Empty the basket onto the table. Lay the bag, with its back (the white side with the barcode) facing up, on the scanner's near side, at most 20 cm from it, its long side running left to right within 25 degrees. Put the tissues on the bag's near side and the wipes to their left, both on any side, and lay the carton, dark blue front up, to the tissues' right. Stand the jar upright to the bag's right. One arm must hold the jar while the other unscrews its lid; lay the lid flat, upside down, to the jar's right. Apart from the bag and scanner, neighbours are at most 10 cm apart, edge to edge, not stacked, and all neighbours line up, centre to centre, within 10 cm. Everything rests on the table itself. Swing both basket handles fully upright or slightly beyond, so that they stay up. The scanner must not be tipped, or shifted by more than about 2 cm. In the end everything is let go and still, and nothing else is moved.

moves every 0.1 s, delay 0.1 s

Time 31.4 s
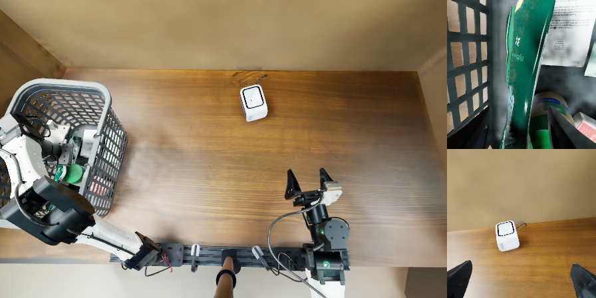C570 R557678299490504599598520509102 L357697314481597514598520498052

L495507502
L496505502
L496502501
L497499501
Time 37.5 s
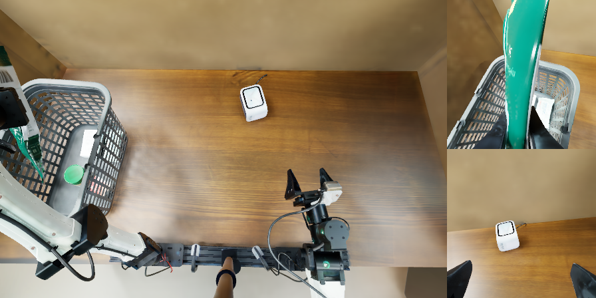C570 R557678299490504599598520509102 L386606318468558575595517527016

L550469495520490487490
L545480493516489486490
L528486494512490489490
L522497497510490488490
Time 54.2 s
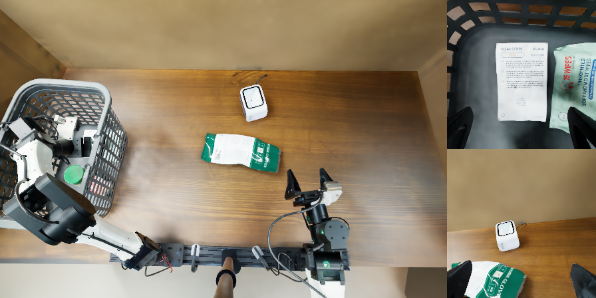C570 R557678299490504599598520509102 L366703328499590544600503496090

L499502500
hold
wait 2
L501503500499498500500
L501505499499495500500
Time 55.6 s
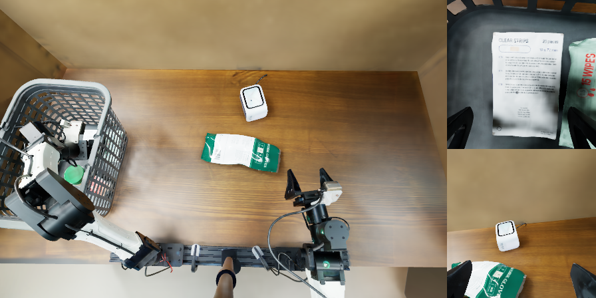C570 R557678299490504599598520509102 L365711329497590543600504500090

L502507502
L501506503
L499505505
L499506506
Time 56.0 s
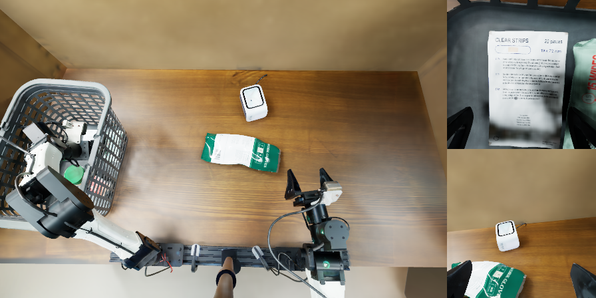C570 R557678299490504599598520509102 L366714329497590543600504500090

L499504505
L498499505
L498496505
L499496505
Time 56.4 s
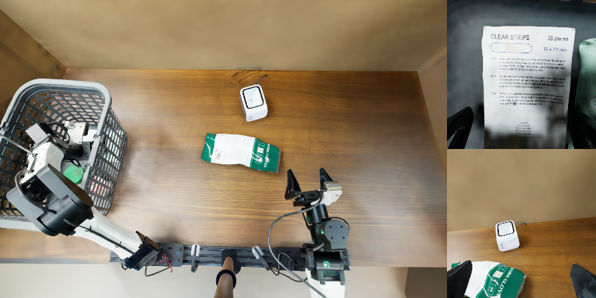C570 R557678299490504599598520509102 L366716330497591542600503500090

L499496505
L498496505
L499496505
L499496505
L499496504
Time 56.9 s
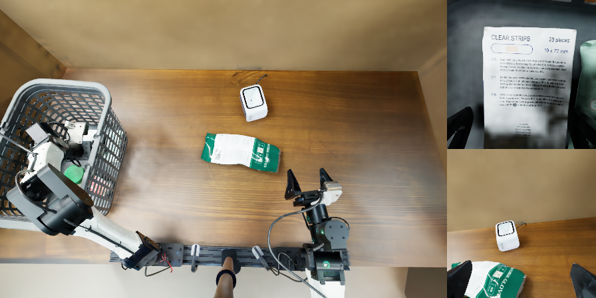C570 R557678299490504599598520509102 L366716330497591542600503501090

L498496503
L498497501
L499498500
hold
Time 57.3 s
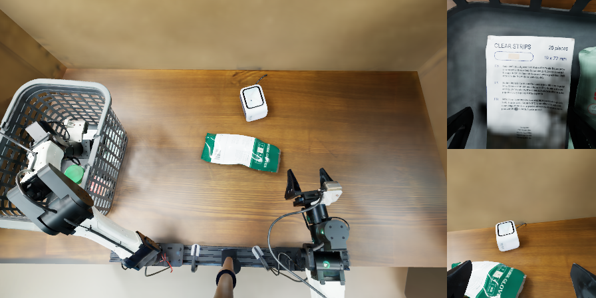C570 R557678299490504599598520509102 L365715331497590543600503501090

hold
L500500499500500500494
L500500499500500500494
L500500499500500500489
L500500500500500500489
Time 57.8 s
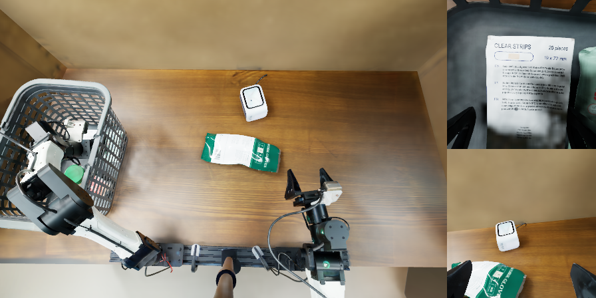C570 R557678299490504599598520509102 L365715331497590543600503501082

L501500500500500500489
L500500500500500500489
L500500500500500500489
L500500500500500500489
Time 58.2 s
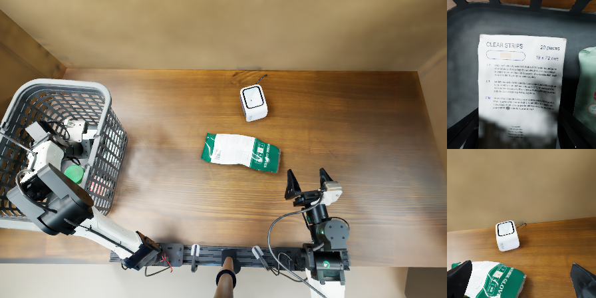C570 R557678299490504599598520509102 L365715331497590543600503501066

L500500500500500500489
L500500500500500500489
L500500500500500500489
L500500500500500500494
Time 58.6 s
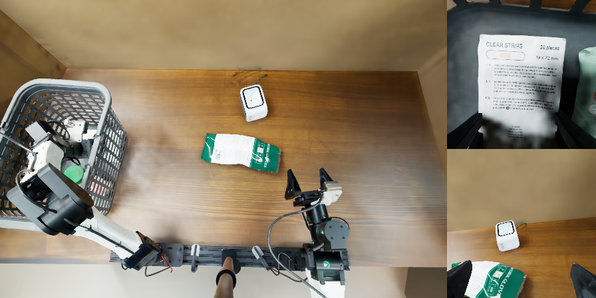C570 R557678299490504599598520509102 L365715331497590543600503501059

L500500500500500500494
L500500500500500500494
L500500500500500500504
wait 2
L499486501
L498472502
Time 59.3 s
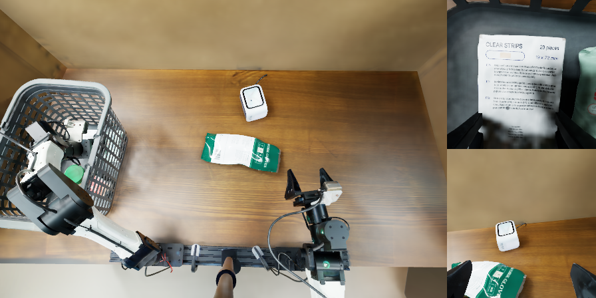C570 R557678299490504599598520509102 L365715331497590543600503501059

L499458503502500498500
L499449503506500497500
L501444503508500496500
L503438503510499495500
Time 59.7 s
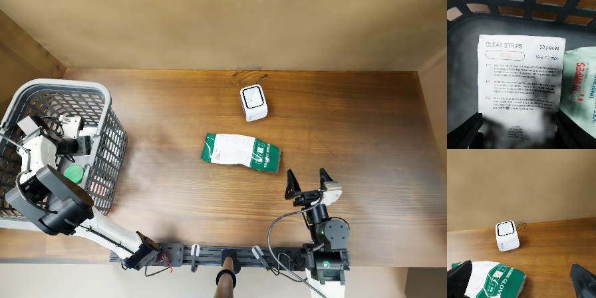C570 R557678299490504599598520509102 L367708331503592540600497500059

L503435501511498495500
L504436500512498494500
L503450501510499496500
L506451501510499496500
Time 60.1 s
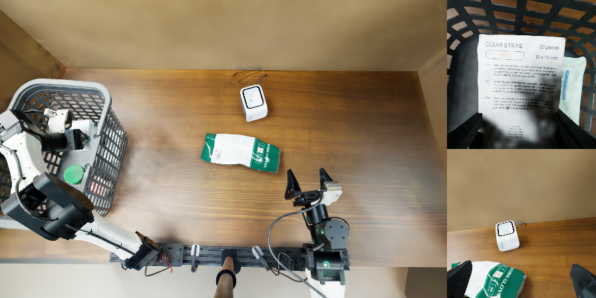C570 R557678299490504599598520509102 L368693330509589545599489501059

L510449499509499494500
L511442499510498494500
L506449501510498497500
R493499501498497503500 L509449500510498496500
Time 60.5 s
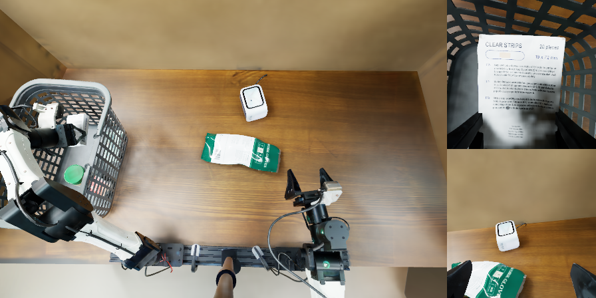C570 R557678299490504599598520509102 L371682330516586549598481502059

R487498501496494507500 L513449497509498494500
R481496502495491510500 L515444497510498493500
R484489501498493509500 L511453499509498496500
R482485501499492510500 L514453499510499495500
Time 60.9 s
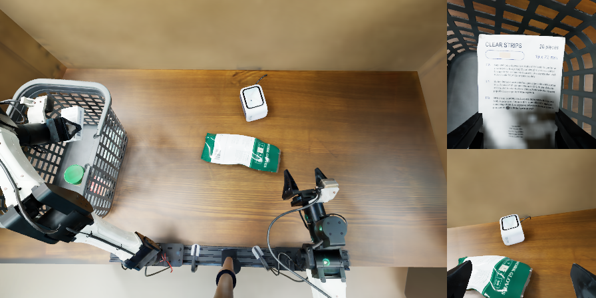C570 R554680300485509598596525512102 L375671330521582553596473502059

R480485501498491511500 L519452496509499493500
R478486501497490512500 L522447496510499492500
R482487500498492510500 L516456498509498495500
R482486500498492510500 L521459497509499494500
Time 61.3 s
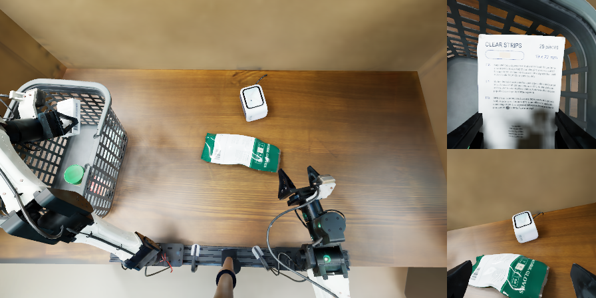C570 R549679301477512597592534518102 L380660330527577557594466502059

R480485501498491511500 L529459495508499492500
R477485502497489512500 L536454494509499491500
R482487501498492510500 L529458496509499494500
R480487500497491510500 L534462496508501493500
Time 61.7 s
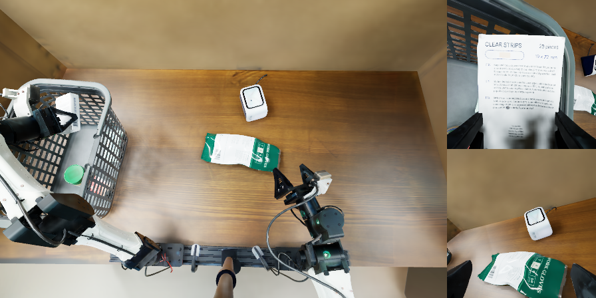C570 R544678301468513594587544524102 L385652328532572561591458503058

R478485500497490511500 L540466495507502491500
R476484501496489513500 L546467494507502490500
R481487500497492510500 L538473494506501492500
R481487500497492510500 L540480492505502490500
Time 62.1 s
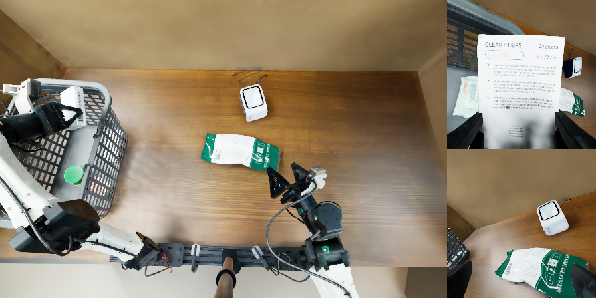C570 R538677302459514590580553528102 L395644327538567564587451499058

R479485500498491511500 L543488492504503487500
R477485501496490513500 L549490492504504486500
R481488500497491510500 L539489493504503489500
R481487500496491510495 L540491491504503489500
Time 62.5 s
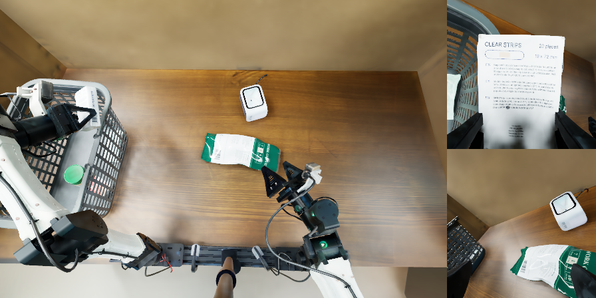C570 R533676303451513586572562532102 L407642325546561564581442496058

R479485500497490511495 L542497490504503487500
R476484500496489512500 L549501489503505485500
R481487499497491510500 L539498490502504488500
R480487499496491510500 L538500490502504488500
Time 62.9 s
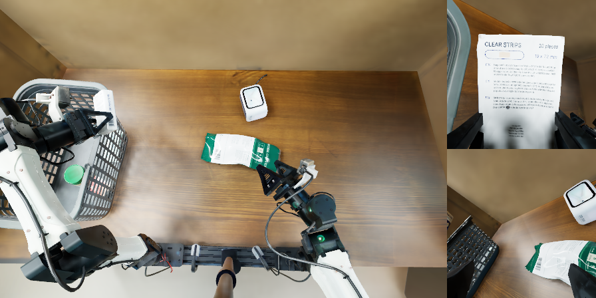C570 R527675303443512581563570534098 L419643323555554564575434492058

R478485500496491511500 L540504490502504487500
R476486500495489512500 L547508487501505485500
R482487500496492510500 L537502488501504488500
R481488499496491510500 L536503487500504487500
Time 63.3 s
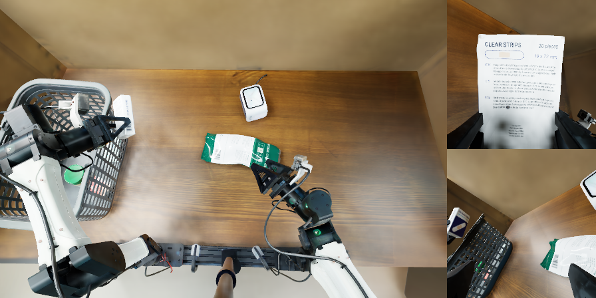C570 R522674304435510576553577535098 L430646321563548562567427488058

R479486499496490511500 L538507488501505487500
R477485500495489512500 L545512485500506485500
R482488499496491509500 L535507486499504487500
R481488499496491509500 L535507485497504486500
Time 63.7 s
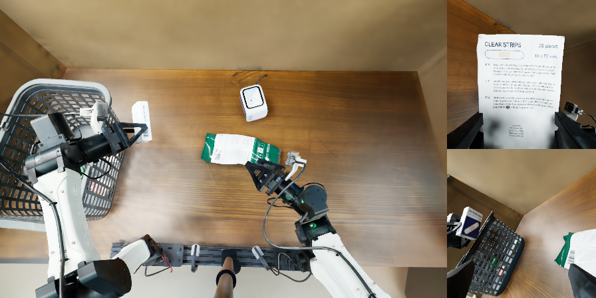C570 R516673304429507570542584535098 L441650318570540559559421483058

R479487499496490510500 L537509485498505485500
R477487500494489512500 L543514482497507484500
R482489499495491509500 L533510484495505486500
R482490499494491509500 L532511483494505486500
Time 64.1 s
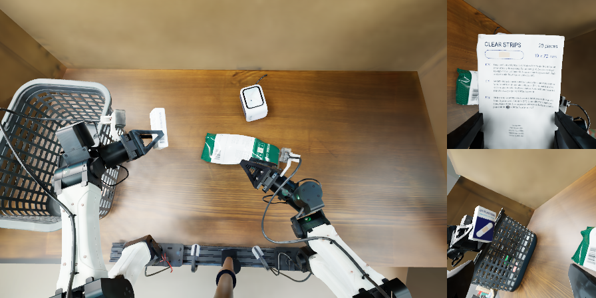C570 R511671305423503563531589534098 L452654316577531556549416479058

R479487499495490510500 L535513483496506485500
R477487500494489512500 L541517480495507484500
R483491499495491509500 L530513482491505486500
R482492500494491509500 L528515482489505486500
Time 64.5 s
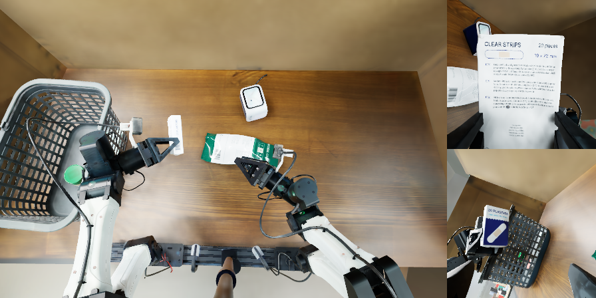C570 R506669305418497557519593532098 L463658312583521551538411473058

R480490500494490510500 L529515483493506487500
R479489501494489510500 L531517481492507487500
R484492500494492508500 L522515484490504490500
R486493499495492507500 L517513487490503491500
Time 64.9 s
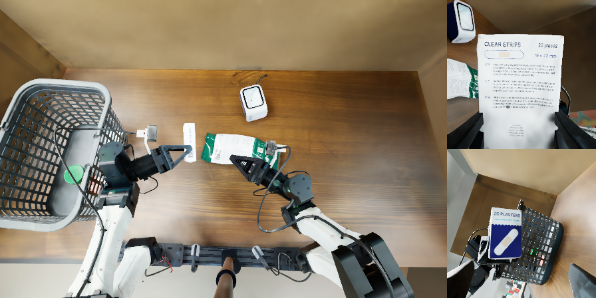C570 R501668306414492550508595529098 L472662308589512545526407473058

R487492499496493507500 L515510489493503493500
R488493500496493506500 L514511490494502494500
R489494500496494505500 L512512492494501495500
R490494500497495504500 L509512494494500496500
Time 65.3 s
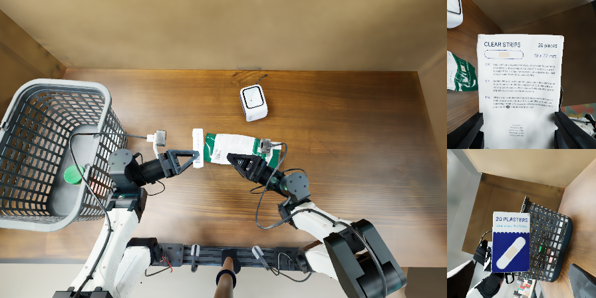C570 R498667306412488546500597525098 L477663305592507540518405474058

R490494499498495504500 L507512496494500497500
R491494500499495504500 L507512497495499497500
R491494500499495504500 L507512497496499497500
R491495500499496504500 L507512497496499497500
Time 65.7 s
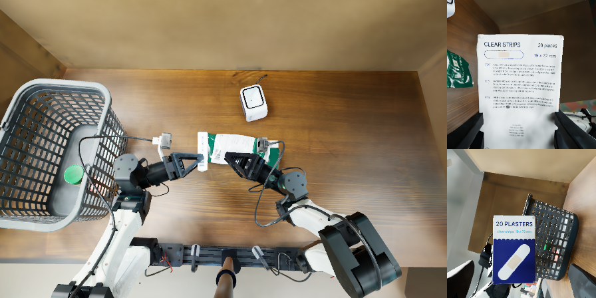C570 R496666307411486543496597523098 L481664303593504537514404475058

R493495499499496503500 L504511499495499498500
R495496500499497502500 L501509500496498499500
R496495500 L499507500497498500500
R496495500 L500507500
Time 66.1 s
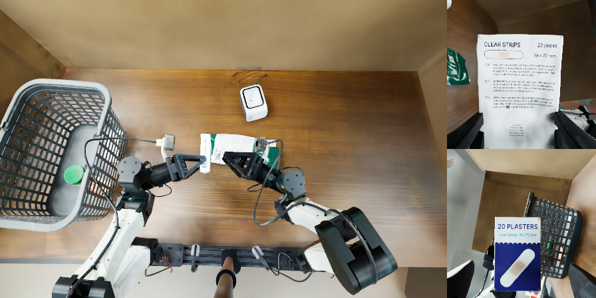C570 R495666307410485541493598521098 L482666302593503536512403477058

R496495500 L500506499
R497497500 L499507500
R498498499 L499505500
L500503500
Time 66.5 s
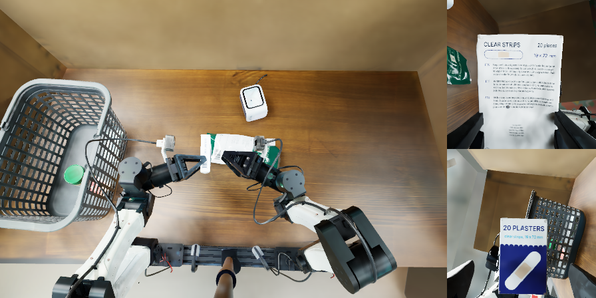C570 R494665307410484540492597521098 L482667302593503536512403478058

L500502500
L500502499
L500502499
hold
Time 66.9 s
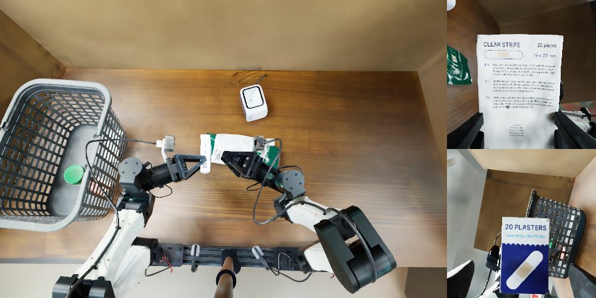C570 R494665307410484540492597521098 L482667302593504537512403479058

hold
hold
hold
hold
hold
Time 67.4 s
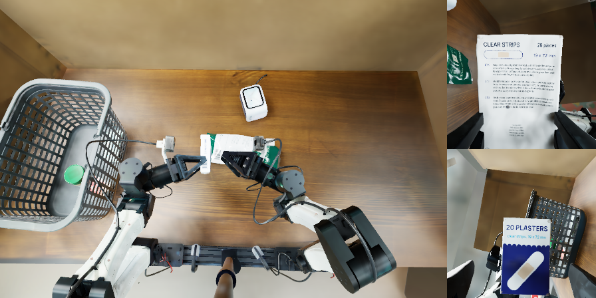C570 R494665307410484540492597521098 L482667302593504537512403479058

hold
R496502501499500500500
R492505502
R486504505
R484504509
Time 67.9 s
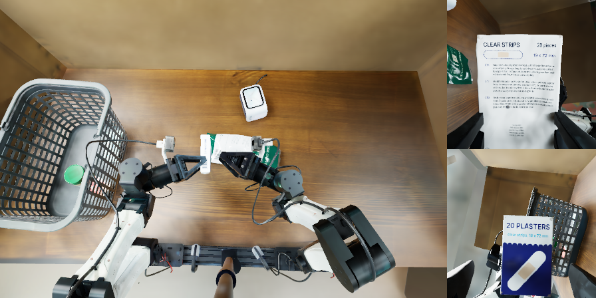C570 R492665306409484538491597521098 L482667302593504537512403479058

R483500513498503500500
R484502514498504499500
R489503512498504499500
R492504512499504499500
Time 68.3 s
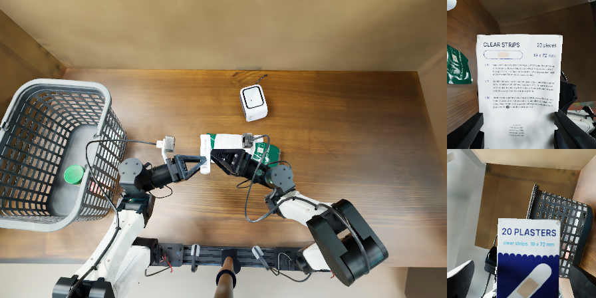C570 R486664308408483536490597520098 L482667302593504537512403479058

R492505512499504499500
R492505511499504498500
R493505510499504498500
R496504509500504499500
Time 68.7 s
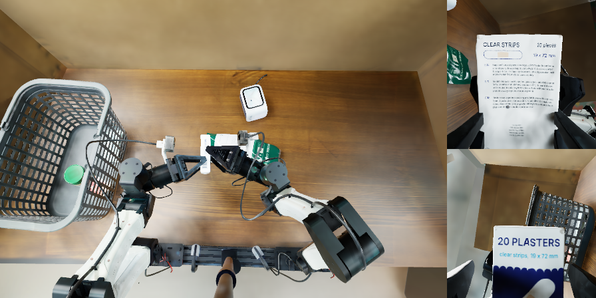C570 R483663309408484537490598519098 L482667302593504537512403479058

R495505509500504499500
R494506509499504498500
R494505509500504499500
R497505508500504499500
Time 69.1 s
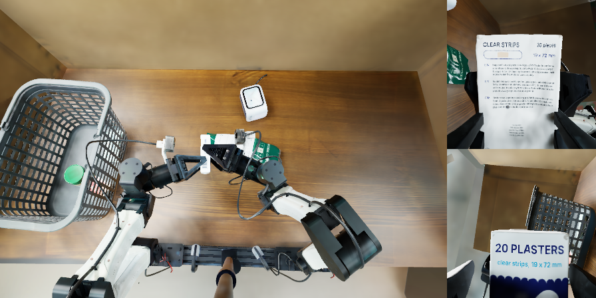C570 R480663310409484537490598519098 L482667302593504537512403479058

R500507507500503499500
R501505506500503499500
R501505506500503499500
R501504506500503499500
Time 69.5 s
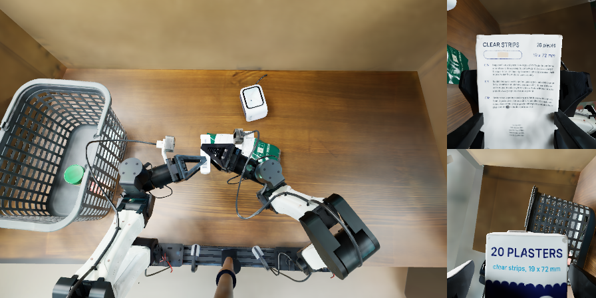C570 R480663311409484538491598519098 L482667302593504537512403479058

R501503505
R501502503
R501502502
R501502501
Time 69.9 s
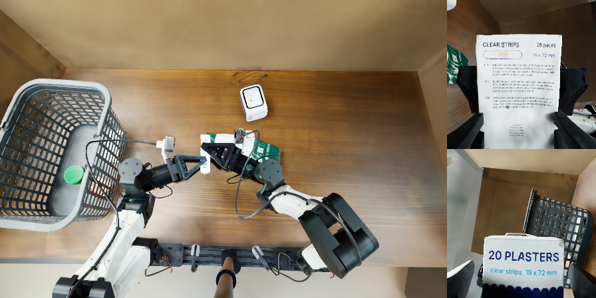C570 R480664312409484539492598520098 L482667302593504537512403479058

hold
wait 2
R500501500500500500494
R500501500500500500494
R500501500500500500489
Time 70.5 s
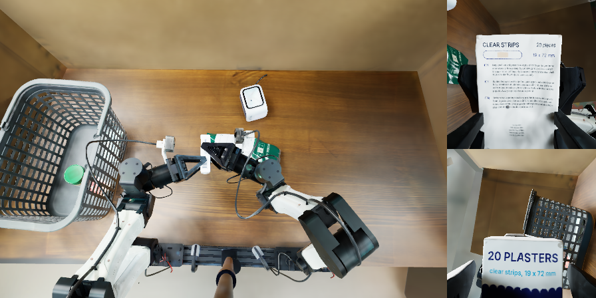C570 R480664312410485540492598520093 L482667302593504537512403479058

R500500500500500500489
R500500500500500500489
R500500500500500500489
R500500500500500500489
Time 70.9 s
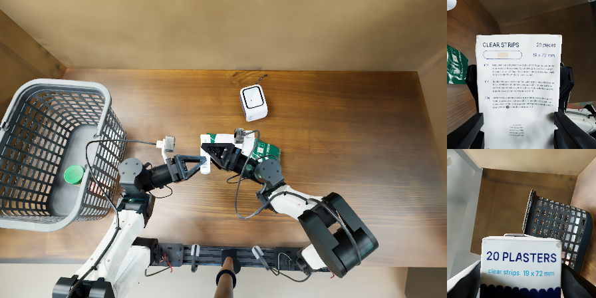C570 R480664312410485540492598520077 L482667302593504537512403479058

R500500500500500500489
R500500500500500500489
R500500500500500500489
R500500500500500500489
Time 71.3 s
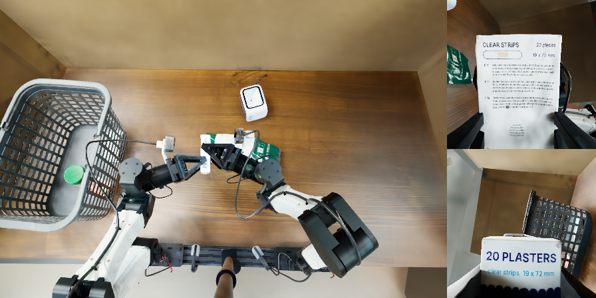C570 R480664312410485540492598519066 L482667302593504537512403479058

R500500500500500500494
R500500500500500500494
R500500500500500500494
R500500500500500500504
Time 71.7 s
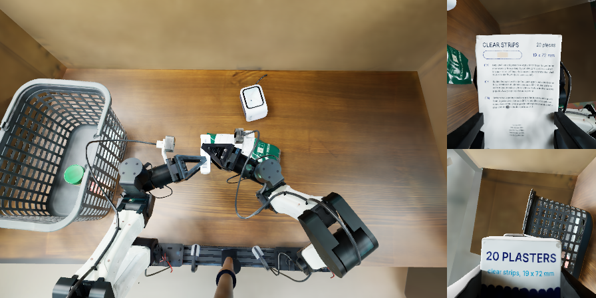C570 R480664312410485540492598519066 L482667302593504537512403479058

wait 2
L500500500500500500533
L500500500500500500533
L500500500500500500517
hold
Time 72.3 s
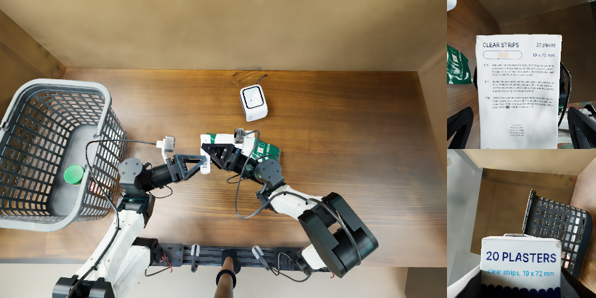C570 R480664312410485540492598519066 L482667302593504537512403479089

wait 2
L486499494
L473499489
R510505496500500499500 L465493489503498504500
R520510492500500498500 L466488490505498507500
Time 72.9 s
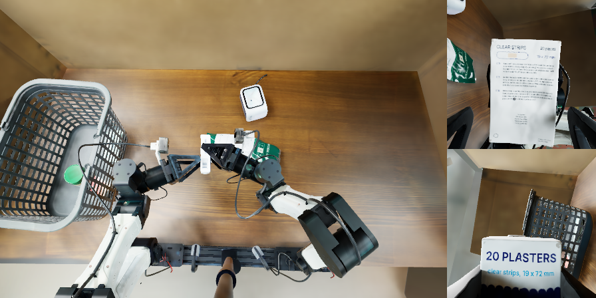C570 R480664312410485540492598519066 L476669301591507541513402486089

R527519487499501490500 L467472498513497511500
R531520486498501483500 L466460507519497515500
R529511484502500483500 L465459512521497517500
R526504484506499485500 L465460516521497519500
